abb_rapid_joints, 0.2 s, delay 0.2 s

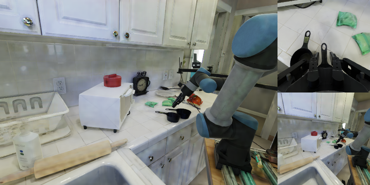R joints -248 -113 146 -134 -60 -70, 349 -180 85, 52 4 -85, 9 -100 0, 31. Camera 232 743 440, 38 -88 -30, -91 -41 5
MoveAbsJ [-248.0,-112.8,146.4,-133.7,-60.2,-70.3], vmax, fine, tool0;
g_MoveTo 30.8;

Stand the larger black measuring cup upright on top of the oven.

MoveAbsJ [-246.0,-109.1,147.1,-139.3,-60.7,-68.0], vmax, fine, tool0;
g_MoveTo 30.7;
